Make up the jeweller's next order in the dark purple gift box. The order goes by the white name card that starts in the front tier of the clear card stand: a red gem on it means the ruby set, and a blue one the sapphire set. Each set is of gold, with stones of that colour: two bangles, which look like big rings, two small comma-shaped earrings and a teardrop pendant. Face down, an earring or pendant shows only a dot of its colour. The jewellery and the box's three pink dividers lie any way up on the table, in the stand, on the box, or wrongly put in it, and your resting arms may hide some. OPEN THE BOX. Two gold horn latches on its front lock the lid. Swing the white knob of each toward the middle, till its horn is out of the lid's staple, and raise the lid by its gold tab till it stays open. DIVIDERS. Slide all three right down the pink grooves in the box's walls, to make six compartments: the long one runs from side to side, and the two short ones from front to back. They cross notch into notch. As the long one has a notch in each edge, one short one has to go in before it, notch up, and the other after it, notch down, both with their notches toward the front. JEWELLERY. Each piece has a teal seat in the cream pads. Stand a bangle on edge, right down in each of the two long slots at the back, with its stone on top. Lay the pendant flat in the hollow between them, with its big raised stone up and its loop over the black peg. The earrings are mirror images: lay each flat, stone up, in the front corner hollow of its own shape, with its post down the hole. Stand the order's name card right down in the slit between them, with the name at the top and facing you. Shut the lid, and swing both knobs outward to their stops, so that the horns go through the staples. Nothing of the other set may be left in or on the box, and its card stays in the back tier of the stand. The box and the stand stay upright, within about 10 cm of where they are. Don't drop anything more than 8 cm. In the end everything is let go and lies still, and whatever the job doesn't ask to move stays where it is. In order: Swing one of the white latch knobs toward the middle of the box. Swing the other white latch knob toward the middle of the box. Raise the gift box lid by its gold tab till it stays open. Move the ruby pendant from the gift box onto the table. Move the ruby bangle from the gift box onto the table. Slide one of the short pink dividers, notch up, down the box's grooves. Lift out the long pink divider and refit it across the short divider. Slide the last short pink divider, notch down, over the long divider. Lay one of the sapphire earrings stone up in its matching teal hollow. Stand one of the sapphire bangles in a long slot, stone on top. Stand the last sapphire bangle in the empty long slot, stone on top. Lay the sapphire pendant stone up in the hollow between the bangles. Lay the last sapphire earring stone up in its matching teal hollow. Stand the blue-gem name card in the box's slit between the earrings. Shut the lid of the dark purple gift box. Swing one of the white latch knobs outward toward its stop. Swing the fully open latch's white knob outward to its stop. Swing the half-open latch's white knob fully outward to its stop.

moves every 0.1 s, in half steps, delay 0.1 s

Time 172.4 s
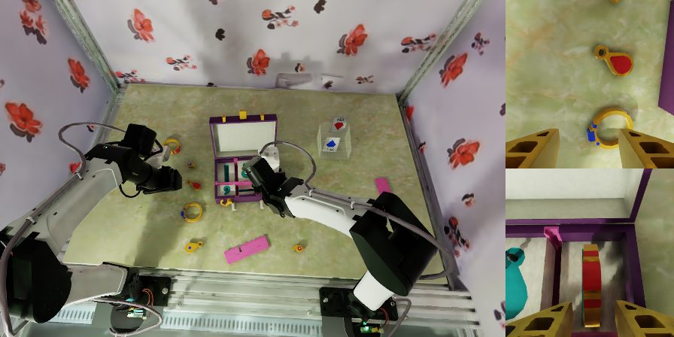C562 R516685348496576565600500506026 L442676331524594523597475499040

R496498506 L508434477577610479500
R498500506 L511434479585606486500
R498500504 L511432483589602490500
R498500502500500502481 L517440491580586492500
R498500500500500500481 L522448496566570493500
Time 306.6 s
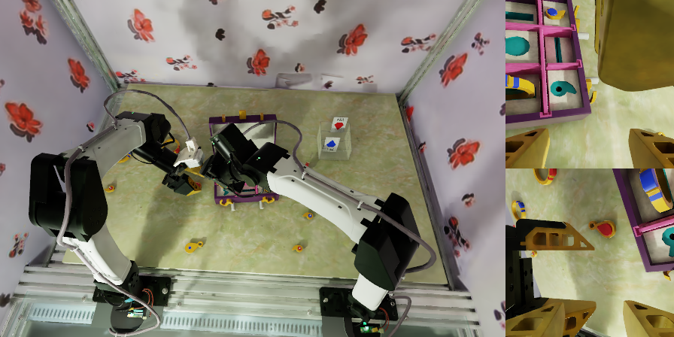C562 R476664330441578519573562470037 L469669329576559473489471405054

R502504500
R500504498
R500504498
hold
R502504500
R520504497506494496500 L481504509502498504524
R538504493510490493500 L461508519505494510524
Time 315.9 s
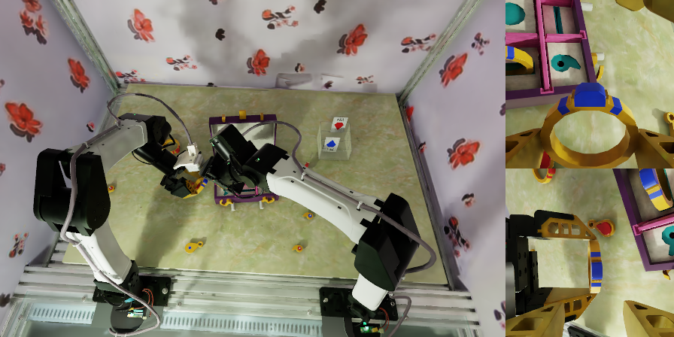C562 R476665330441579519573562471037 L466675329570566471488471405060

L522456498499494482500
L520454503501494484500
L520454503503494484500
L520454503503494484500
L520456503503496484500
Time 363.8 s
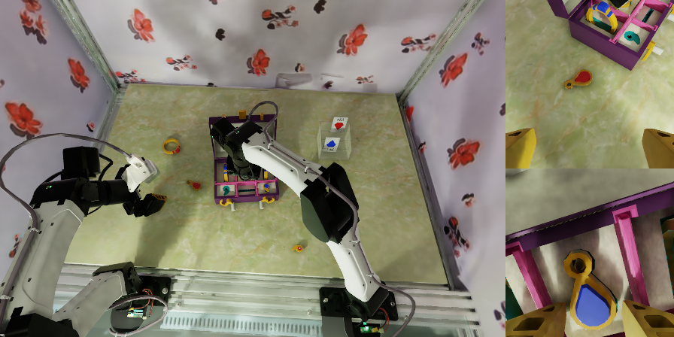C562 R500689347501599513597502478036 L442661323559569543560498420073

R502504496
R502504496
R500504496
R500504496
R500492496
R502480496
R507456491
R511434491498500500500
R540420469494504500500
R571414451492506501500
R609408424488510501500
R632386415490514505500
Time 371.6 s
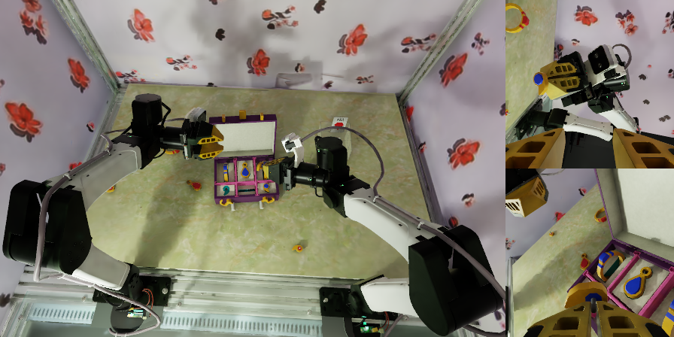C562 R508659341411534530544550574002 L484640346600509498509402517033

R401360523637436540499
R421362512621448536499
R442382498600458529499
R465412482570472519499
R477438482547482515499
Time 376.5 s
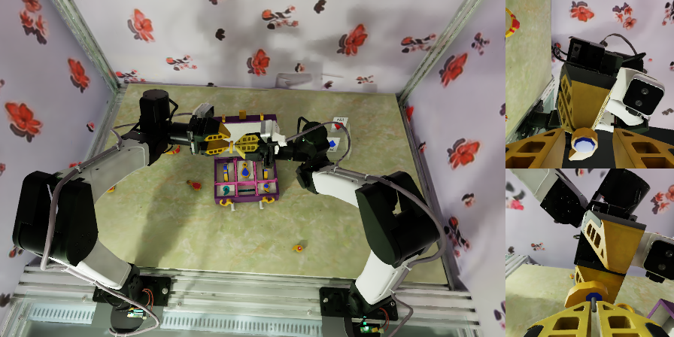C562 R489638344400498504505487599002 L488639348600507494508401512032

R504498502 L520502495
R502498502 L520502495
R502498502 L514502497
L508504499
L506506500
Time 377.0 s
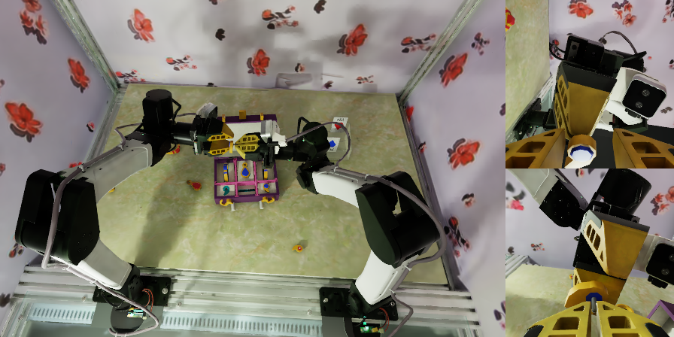C562 R489638344400498504505486599002 L491638347599506492507401512032

L506508500
L506508500
L504508498
L502508498498498500480
L502508500498498502480
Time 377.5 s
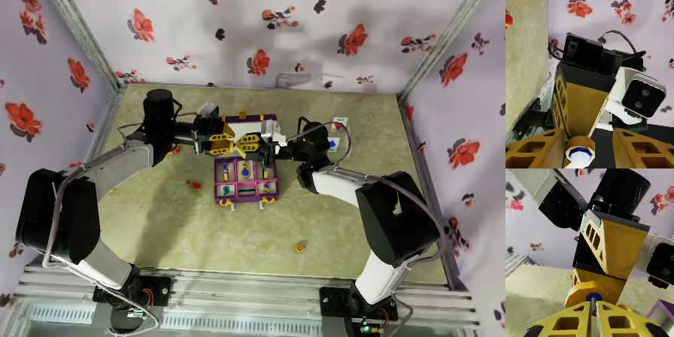C562 R490637344400498505505486599002 L491638347599506492507401513028

L502502500500498500490
R500504502 L500500502500498500495
R500504502 L500500502500498500495
R500504500 L500500502500498502495
R500504502 L500500502500498502505
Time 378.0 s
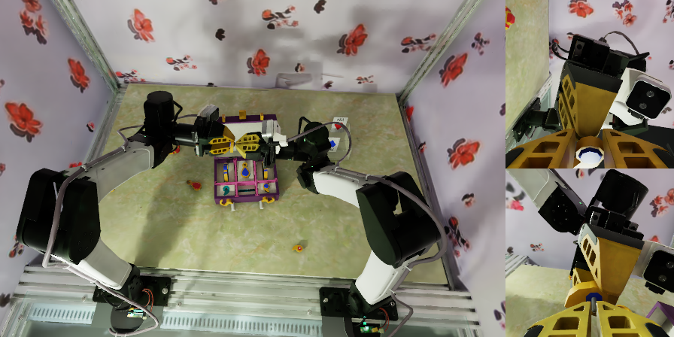C562 R490637344400498505505485599002 L491639347599506492507401514018

R500504500
hold
hold
hold
hold
hold
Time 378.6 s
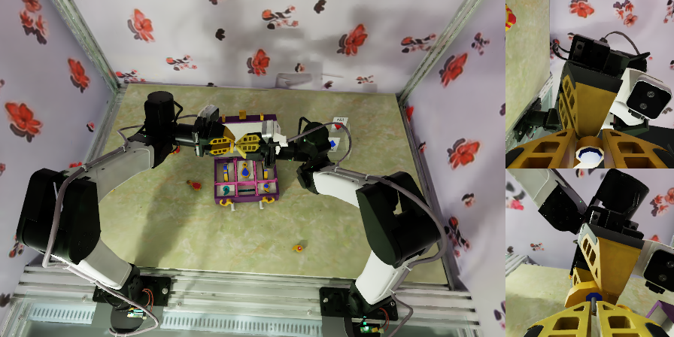C562 R490637344400498505505486599002 L491639347599506492507401513018

hold
L500496500
L500496500
L500494500
L500494500
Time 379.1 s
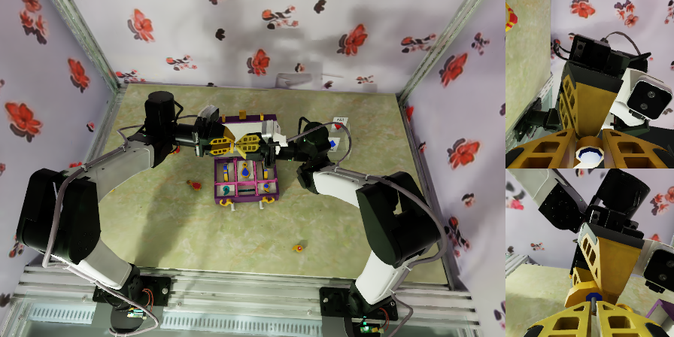C562 R490638344400498505505486599002 L491640347599507492508401514018

L500494500
L500494500
L500494500
L500494500
L500494500
L500494500
L500494500
L500496500
L498496500
L500496500
L500496500
L500496500
L500496500
R498498500500500500535 L500496500
R498498500500500500535 L498496500
R498498500500500500522 L500496498
L500496496
L500496496
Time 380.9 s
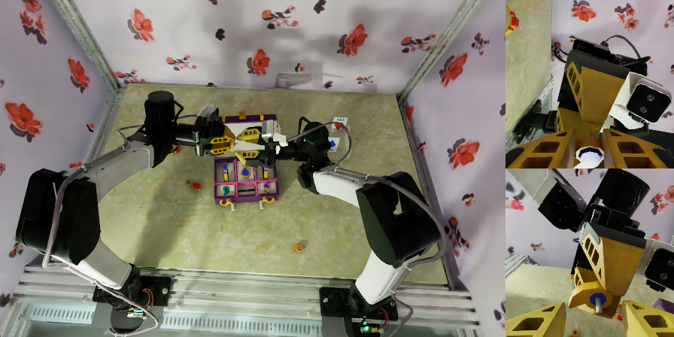C562 R490638344400498505505487599036 L491640347600508494508401514018

L498498496
L500498496
L500498496
R514500503 L500498496
R530500506 L500498496
R556504504498504500500 L490498499
R578508503496506500500 L480498501
R595522507484522499528 L477502486494494506500
R599530513474536498528 L472508470485488515500
R612546530460558495514 L475524432471474540500
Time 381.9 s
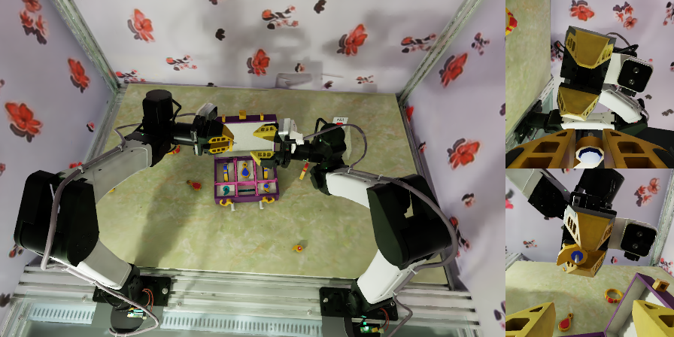C562 R502640347401500513513493599056 L490637346600508494508401512018

R626560549445578492500 L479552405458462563500
R639578564435592485500 L480586391450458590500
R645594572428598479500 L478616389445458608500
R651606572426600471500 L469656434448462622500
R655620565421602465500 L458672477457466629500
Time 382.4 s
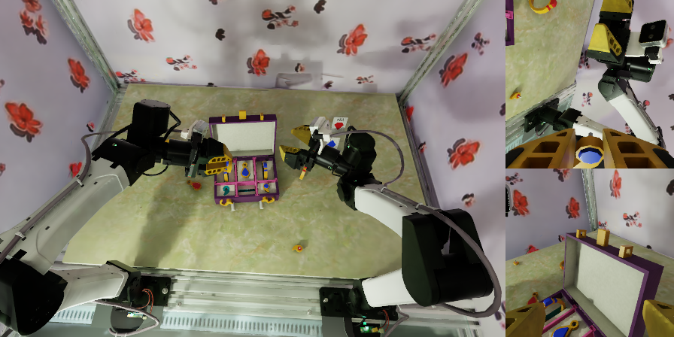C562 R527647357418516555557517580063 L489636329591541508538411527018

R661624561421600459500 L449690520469474634500
R665610561427598453500 L445708542476484640500
R668600552430592449500 L439704544483496635500
R666608545428588445500 L433684541491506631500
R638612524435570452500 L431650523495508603500
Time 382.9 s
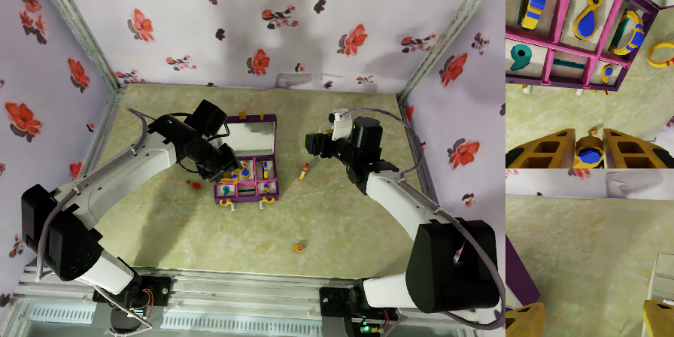C562 R555662370467557575594520526063 L490664335542591509581459541018

R611600504445554462500 L434624509496508581500
R575572489464534474500 L435594493494504557500
R549544491479522485500 L445574490491504541500
R532528494487514491500 L455558483490502531500
R524522500492510495500 L458554479488502529500
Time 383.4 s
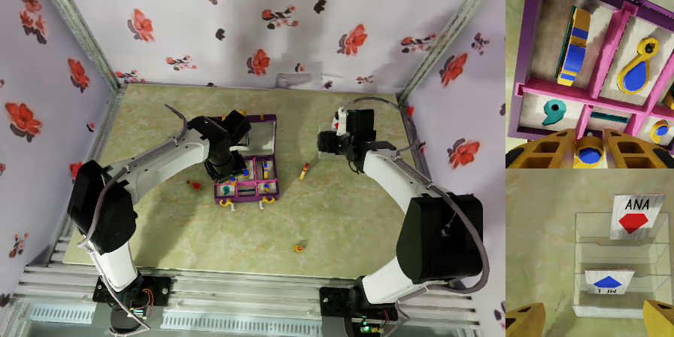C562 R570673372497577563600505499063 L486677340514598511591483538018

R520520505494508496500 L460554479486502527500
R516518505496506498500 L462554477486502525500
R514516503496506498500 L462554477486502525500
R508510501 L462554477486502525500
R504504502 L466546478486502523500
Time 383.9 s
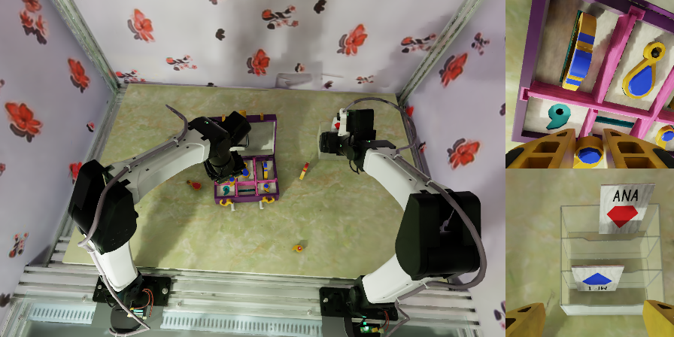C562 R572675372500579561600503496063 L485679340511599511592486538018

L475528480489502517500
L483510485495502510500
L489500491
L496498494
L498496498
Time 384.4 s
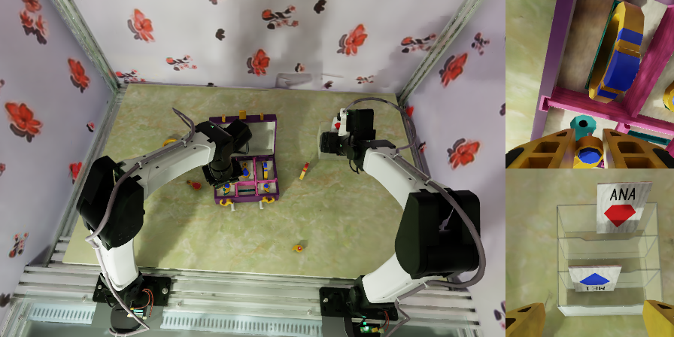C562 R573676372501579561600502495063 L481685337502600506593496537018

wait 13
L498500504500498498500
L495502508
L495504508498498500500
L495508508
L495508508
L495508508
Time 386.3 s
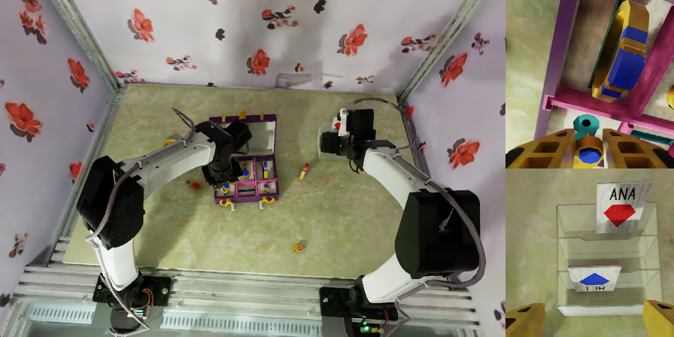C562 R573676372501579561600502495063 L481685337501600505593497537018

L497506508
L496506506
L498508506
L500506504
L502506502
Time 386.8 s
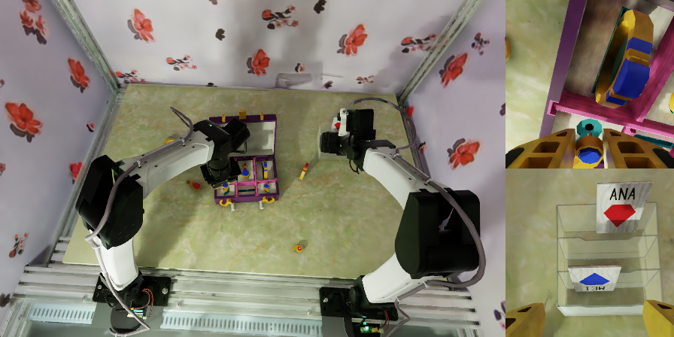C562 R573676372501579561600502495063 L480685338501600505593497537018

L504506502
L504504502
L504500502
L504496502
L502496504
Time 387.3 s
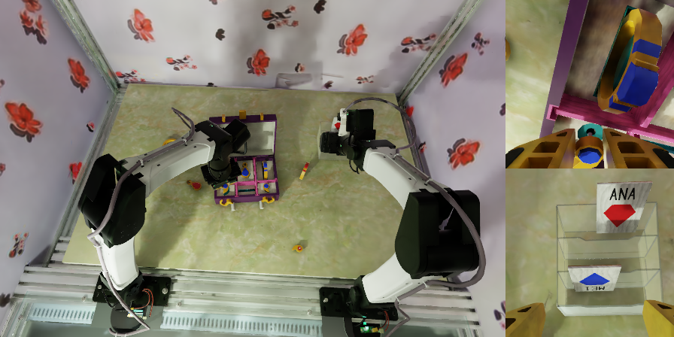C562 R573676372501579561600502495063 L480686338500600504593498537018

L502496502
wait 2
L504498500
L508498495500502500500
L508500495
L506500496
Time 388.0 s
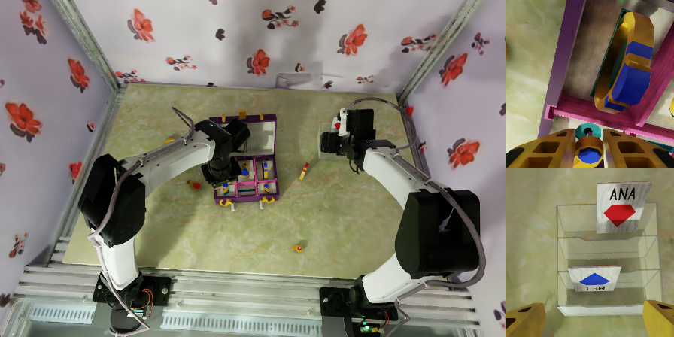C562 R573676372501579561600502495063 L480686338501600505593497537018

L504502494
L504502494
L504504494
L504506494
L502510494496500502500
L502514494
L502518494494500504500
L500516494494500504500
L502514494
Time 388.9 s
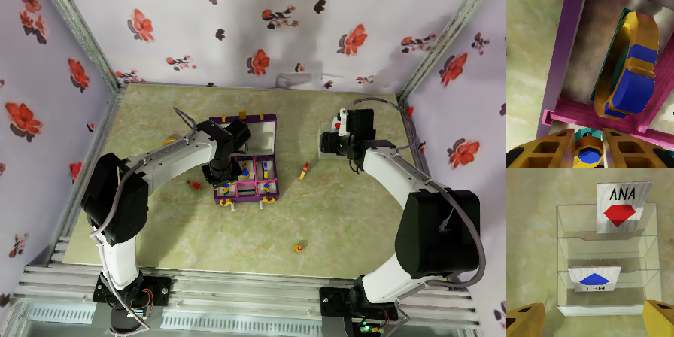C562 R573676372501579561600502495063 L480687338500600504593499537018

L499514492
L499514492
L499514492
L499514492
L499514492
L499514492
L499514492
L500514494
L500514494
L498508496
L496502498
L496490500498498502500
L496478502500498500500
L496482500
L496486498502498498500
L496490498
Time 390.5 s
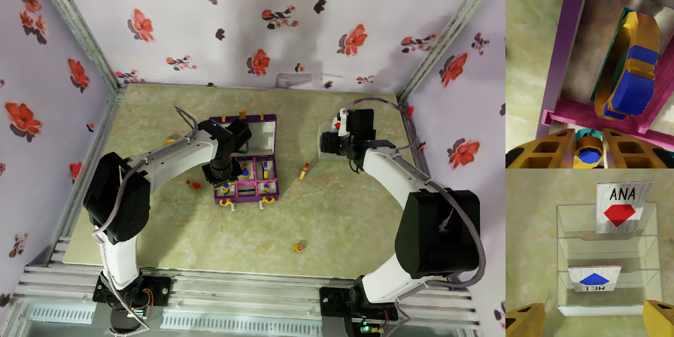C562 R573676372501579561600502495063 L480687338499600503593500537018

L498494498504498496500
L496494498
L496494498
L498494498
L496494498
L496494498
L496494498
L496494498
L498494498
L496490498
L496484498
L498474498
L498466498
L500458496
L504452494504502498500
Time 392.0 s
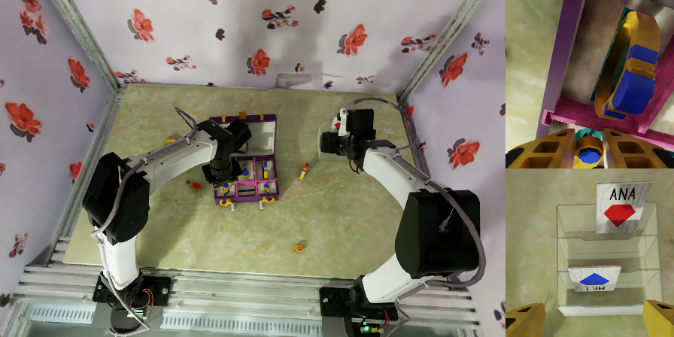C562 R573676372501579561600502495064 L480687338499600503593499537018

L504450494
L504454498506502496500
L500466500506500496500
L498474502506498496500
L498484502506498496500
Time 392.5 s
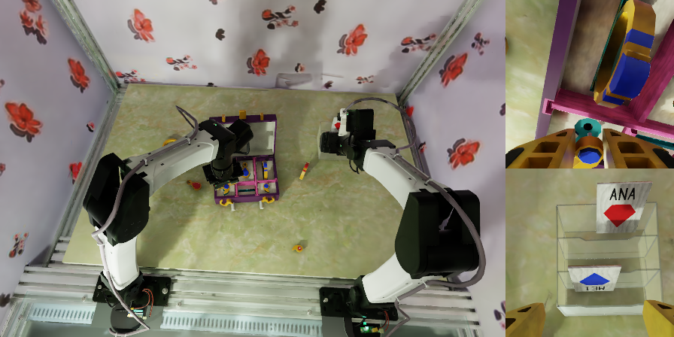C562 R573676372501579561600502495064 L481686337499600502593500536018

L500492502506498496500
L500494502506498496500
L502494506508498495500
L505488510508498493500
L505488510508498493500
L505488508508498493500
L505488510508498493500
L505488510508500493500
L505488510508498493500
L505488508508498495500
L503488508508500495500
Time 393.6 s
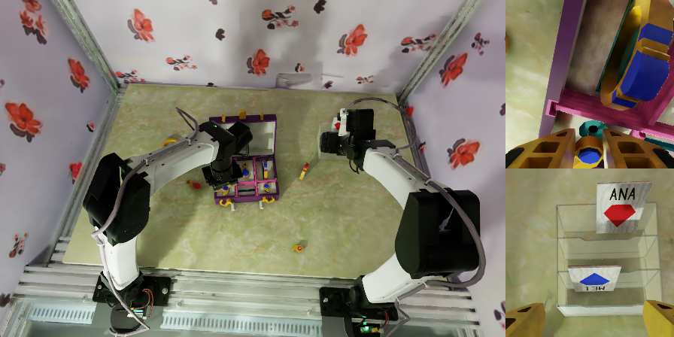C562 R573676372501579561600502495064 L480687336498600501593501536018

L502488506508500495500
L504488506506500496500
L504488506
L504488506
L502490504
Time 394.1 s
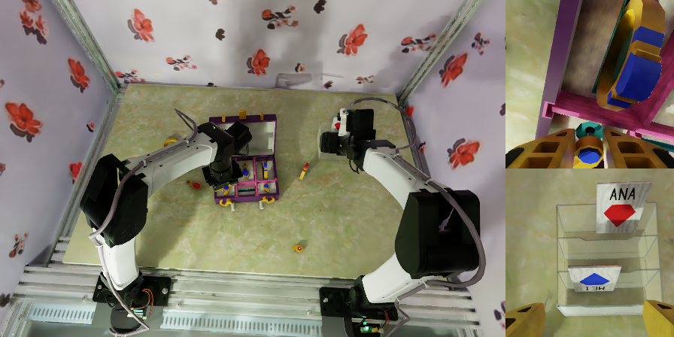C562 R573676372501579561600502495064 L481687337500600504593499536018

L500490500
L498490500
L498484500
L498480500
L500476498
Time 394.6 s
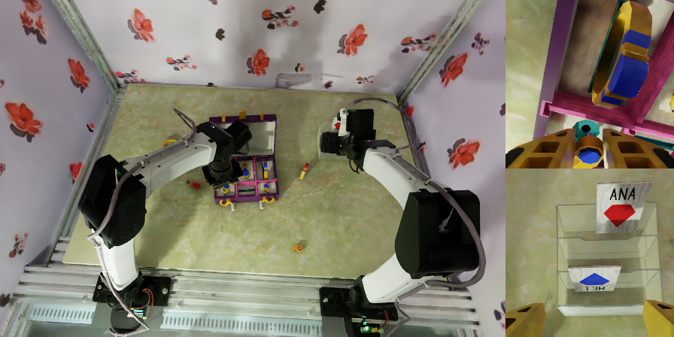C562 R573676372501579561600502495064 L481686338501600505593497536018

L498468498
L494466502498498502500
L488470505498496502500
L488486501
L488500495496496504500
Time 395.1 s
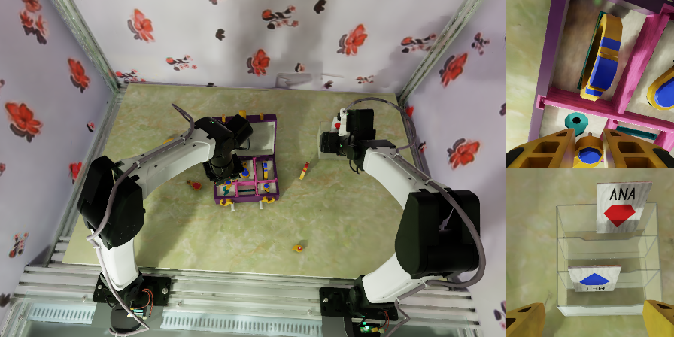C562 R573676372501579561600502495064 L483682339503600508593494536018

L488514495494496504500
L488524495494498504500
L488528495494498504500
L488530497496498504500
L490524501
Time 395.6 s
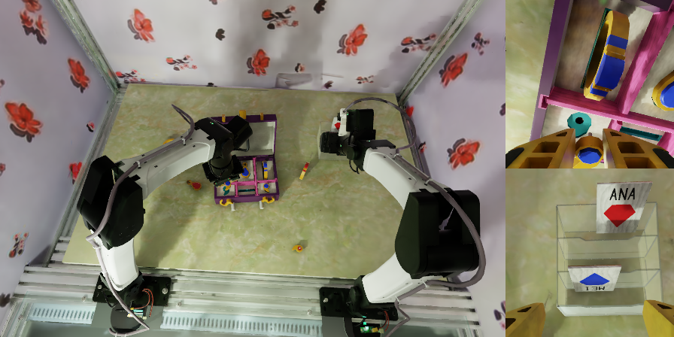C562 R573676372501579561600502495064 L482683339502600507593495537018

L492520503
L494516502
L492514503
L492514501
L492514501
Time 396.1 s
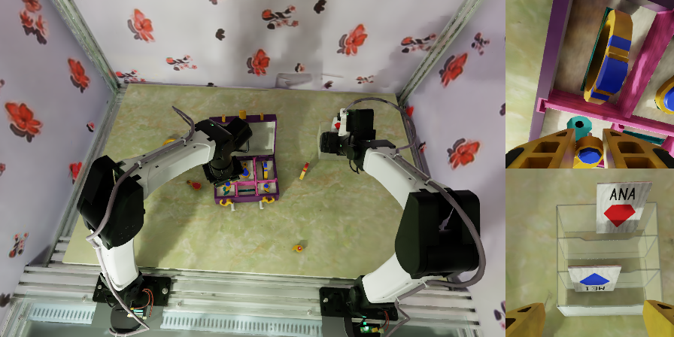C562 R573676372501579561600502495064 L482684339503600507593495537018

L492514501
L494512500
L496510500
L498508500
L498508500
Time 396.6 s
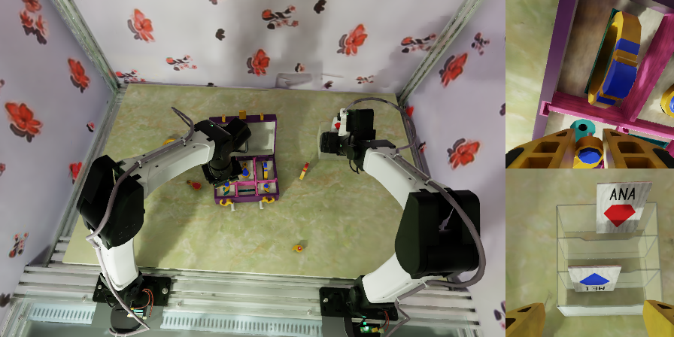C562 R573676372501579561600502495064 L481685339502600506593495537018

L498508500
L498508500
L498508500
L498508500
L498506500
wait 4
L496502498
L494504496498500502500
L494502496
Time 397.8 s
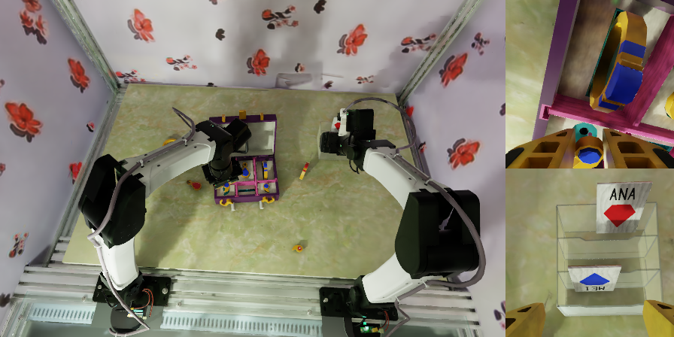C562 R573676372501579561600502495064 L481686338501600506593497537018

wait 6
L502498494
L503498492498502502500
L503498492
L503498492
L501498492
L501498492
L502500494
L500502494
L500506494496502502500
L502508494
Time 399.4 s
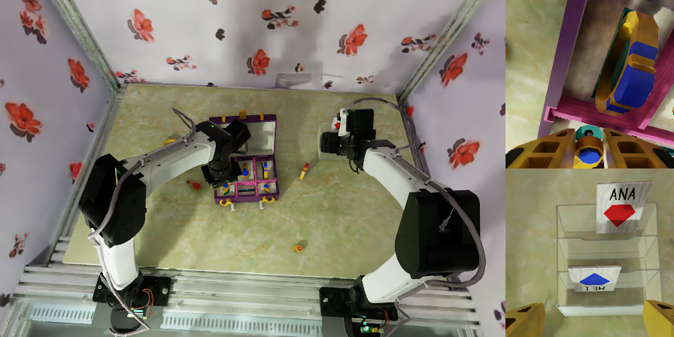C562 R573676372501579561600502495064 L480686338500600505593498538018

L502512494496502504500
L502512496
L502512496
L502514496496502502500
L502514496
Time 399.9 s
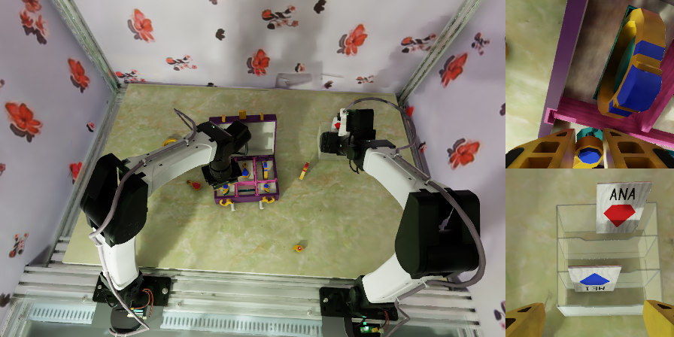C562 R573676372501579561600502495064 L480687338499600504593499538018

L502514494
L502514496
L502514494
L502514494
L502514494
L502514496
L502514494
L502508496
L502502496
L498490500498500502500
L496478502500498500500
L498482502
L500486502504498496500
L504492504504500496500
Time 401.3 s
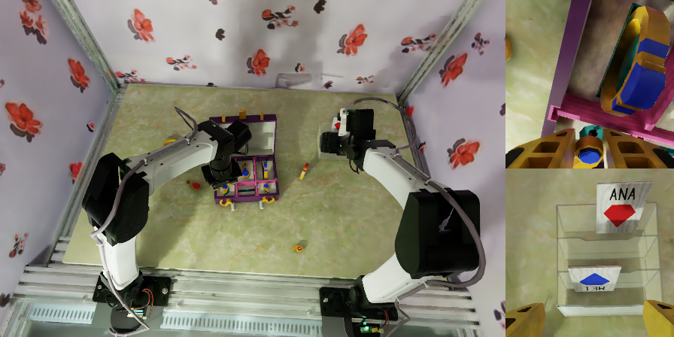C562 R573676372501579561600502495064 L480687338498600503593501538018

L504496504506500494500
L504496504506500494500
L504496506506498494500
L504494506506498494500
L504494506506498494500
L504494506506500494500
L504494506506500494500
L504494506506500494500
